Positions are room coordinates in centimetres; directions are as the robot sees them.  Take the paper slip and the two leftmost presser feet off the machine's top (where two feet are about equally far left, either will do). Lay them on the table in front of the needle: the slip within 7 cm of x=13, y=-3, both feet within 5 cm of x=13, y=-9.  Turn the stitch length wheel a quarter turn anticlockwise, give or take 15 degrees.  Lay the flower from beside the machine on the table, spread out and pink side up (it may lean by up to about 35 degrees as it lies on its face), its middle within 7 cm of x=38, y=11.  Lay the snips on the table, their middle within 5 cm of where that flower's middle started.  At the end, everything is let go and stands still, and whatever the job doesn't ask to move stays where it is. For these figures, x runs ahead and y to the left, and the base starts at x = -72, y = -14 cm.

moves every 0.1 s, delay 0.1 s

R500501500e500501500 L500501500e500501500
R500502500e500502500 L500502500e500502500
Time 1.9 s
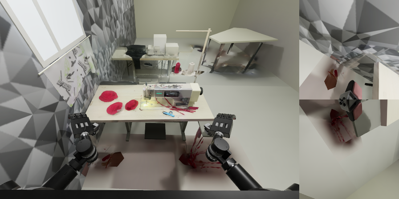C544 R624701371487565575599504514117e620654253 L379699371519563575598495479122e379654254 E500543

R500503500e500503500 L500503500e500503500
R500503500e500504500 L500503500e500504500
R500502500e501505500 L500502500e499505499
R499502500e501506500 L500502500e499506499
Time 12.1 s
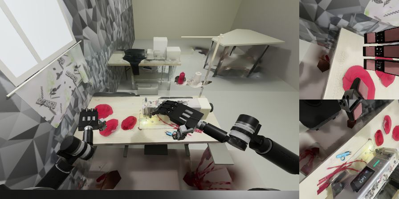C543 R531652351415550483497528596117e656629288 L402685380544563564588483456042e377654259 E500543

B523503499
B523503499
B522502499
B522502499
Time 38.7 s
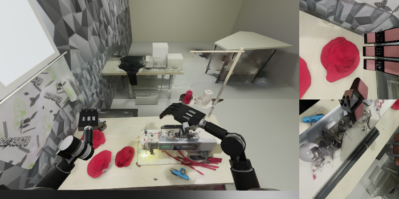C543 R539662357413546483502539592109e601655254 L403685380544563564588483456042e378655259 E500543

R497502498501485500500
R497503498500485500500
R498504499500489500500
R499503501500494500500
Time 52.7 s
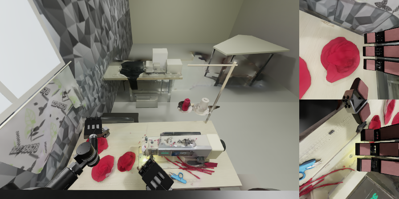C543 R495716307414551503502498600015e585653210 L403709381545563563587483455042e379657260 E500543

R500507500e500509498 L500496500e498510499
R500508500e500509499 L500498500e499510499
R500507500e500509498 L500497500e498509500
R500509499e500509499 Le498509500
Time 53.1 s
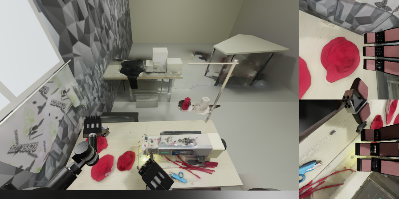C543 R494718308414551502501498600015e585655211 L402708381545563563588483455042e378659259 E500543

R500507500e500509498 L500496500e498509500
R500509500e500509499 L500498500e499509500
R500507500e500509498 L500496500e498509500
R500508500e500509499 Le499509501
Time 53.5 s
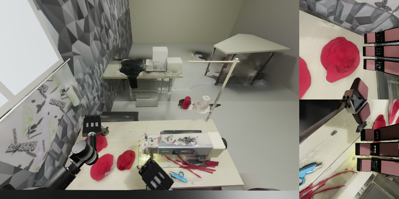C543 R495712306414551502501498600015e586649210 L402699378544563564588483456042e378653256 E500543

R500507500e500509498 L500497500e499509501
R500509499e500509499 Le499510501
R500507500e500509498 L500496500e499510501
R500509500e500509499 L500498500e499509501
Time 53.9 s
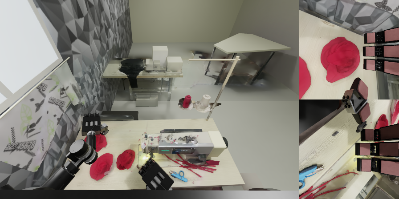C543 R495713310414551502501498600015e586650214 L402697382544563564588483456042e378654259 E500543

R500507500e500509499 L500497500e499509501
R500508500e500509499 L500498500e499509501
R500507500e499509498 L500496500e499509501
R500509500e500509499 L500498500e499509502
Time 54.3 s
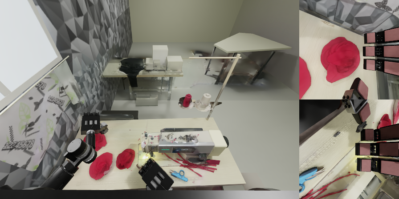C543 R496713308414551501500498600015e588650212 L403694379544563564588483456042e379654257 E500543

R500507500e500509499 L500497500e499509502
R500508499e500509499 L500498500e500509502
R500507500e500509498 L500496500e499509502
R500509500e500509499 Le499509502
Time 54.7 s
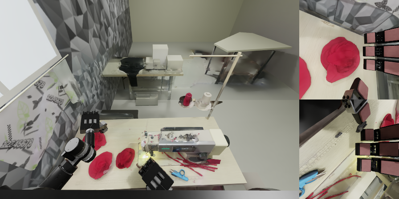C543 R493713308414551503503498600015e582649211 L401691382546563563587483454042e374653261 E500543

R500506500e500507498 L500497500e500507502
R500505500e500505499 Le500505502
R500502500e500503499 L500496500e500503502
R500502500e500504498 L500497500e500504502
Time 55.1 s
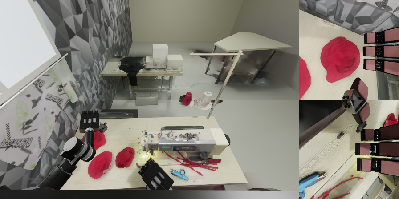C543 R497716308414551502501498600015e587653212 L403692380544563564588483456042e378657258 E500543

R500503500e500505498 L500498500e500505502
R500503500e500506497 Le500506502
R500504500e500504499 Le500505501
R500502500e500503499 Le500503501
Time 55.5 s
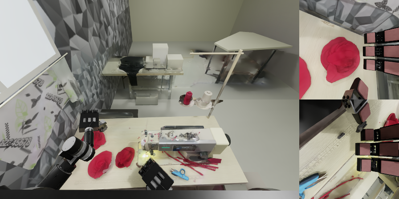C543 R490715307414551501500498600015e581652211 L396689379544563564588483456042e372655257 E500543

R500502500e500504498 Le500504502
R500503499e500505498 Le500505502
R500503500e500505497 Le500506502
R500504500e500504499 Le501504501
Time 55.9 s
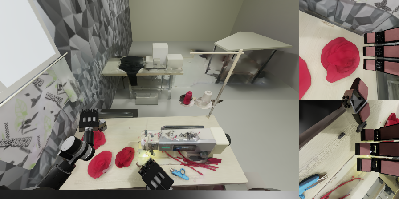C543 R490715307414551501500498600015e581652211 L396688379544563564588483456042e372655257 E500543

R500503500e500503499 Le501503502
R500502500e500504499 Le500504502
R500502500e500505498 Le500505502
R500503500e499505497 Le500506502
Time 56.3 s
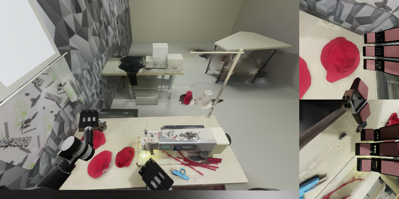C543 R490715307414551501500498600015e581652212 L396688379544563564588483456042e372656257 E500543

R500504499e499504499 Le500504502
R500503500e500503499 Le500503502
R500502500e500504499 Le501504502
Re500504498 Le501504502
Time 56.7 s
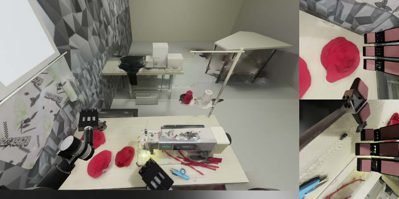C543 R497715308414551502501498600015e588651213 L403686380544563564588483456042e378655259 E500543

Re500503498 Le500504502
Re500503498 Le500504502
Re500503498 Le500504502
Re500503498 Le501504502
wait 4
R500502500
R500504500
R500504501
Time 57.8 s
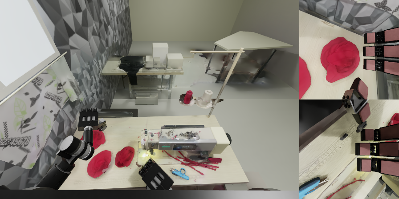C543 R497716308414552501500498600015e588651213 L403686380544563564588483456042e378655259 E500543

R500503501
R500502501
R500502500
R500502500
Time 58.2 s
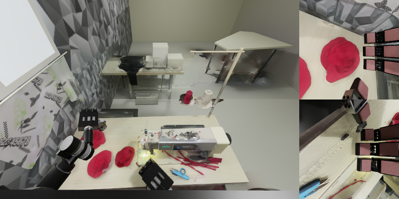C543 R497717309414552501500498600015e588651214 L403686380544563564588483456042e378655259 E500543

R500503501
R500503501
hold
hold
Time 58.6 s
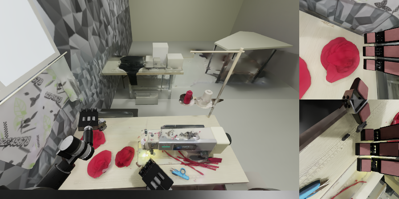C543 R497718309414552501500498600015e588652215 L403686380544563564588483456042e378655259 E500543

R500502500e505503503
R500503500501500499500e505503504
R500503500
R500503500
